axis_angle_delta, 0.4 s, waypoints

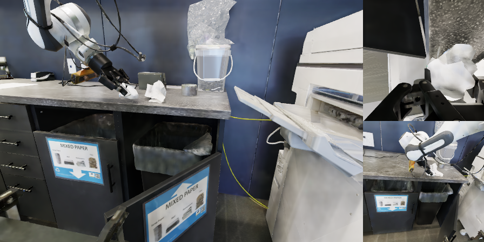R 662 129 50, 8 -71 -70, 99 -4 16, 47. Camera 13 -235 162, 93 20 -31, 22 -98 2

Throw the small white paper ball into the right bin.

position: -0.6 -0.3 1.1; rotation: -0.34 0.94 0.09 0.8; gripper: 0.7
